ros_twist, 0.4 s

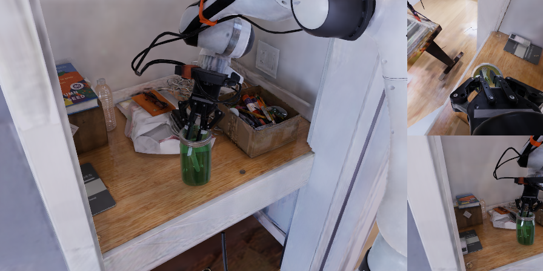R 555 60 162, -28 53 -80, 89 46 -1, 27. Camera -81 509 756, 64 -48 -60, -60 -80 0

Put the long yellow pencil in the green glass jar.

twist: {linear: {x: 0.003, y: -0.091, z: 0.087}, angular: {x: -0.16, y: -0.16, z: 0.17}}
gripper: {position: 0.022}
